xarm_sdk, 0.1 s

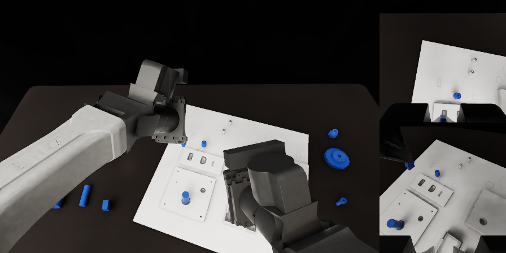R 333 -135 86, 68 18 -71, 24 -97 -2, 28. L 483 -13 94, 55 -33 -76, -24 -94 24, 7. Camera 175 -36 559, 59 0 -80, 0 -100 -1
right.set_servo_cartesian([332.7, -134.8, 85.9, -178.7, -44.9, 13.0])
right.set_gripper_position(324)
left.set_servo_cartesian([482.9, -13.0, 94.0, 162.8, -37.0, -3.6])
left.set_gripper_position(81)

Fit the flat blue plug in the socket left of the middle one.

right.set_servo_cartesian([333.5, -180.4, 87.4, -179.6, -46.3, 6.8])
left.set_servo_cartesian([474.5, -26.4, 78.0, 161.3, -35.0, -3.1])
left.set_gripper_position(0)
